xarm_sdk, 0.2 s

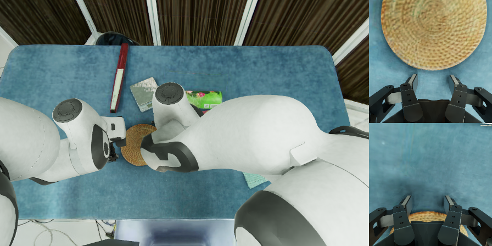R 449 78 16, -2 5 -100, -96 -27 1, 52. L 393 269 16, 2 -6 -100, -96 -28 0, 52. Camera 183 3 829, 38 3 -92, 10 -99 1
right.set_servo_cartesian([449.0, 78.3, 16.3, 179.7, 3.2, -74.1])
right.set_gripper_position(521)
left.set_servo_cartesian([392.7, 268.9, 16.4, -179.9, -3.6, -73.9])
left.set_gripper_position(516)

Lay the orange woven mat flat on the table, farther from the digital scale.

right.set_servo_cartesian([449.2, 78.5, 16.0, 179.8, 3.2, -74.2])
right.set_gripper_position(520)
left.set_servo_cartesian([394.5, 268.0, 13.8, -179.9, -3.8, -73.8])
left.set_gripper_position(520)
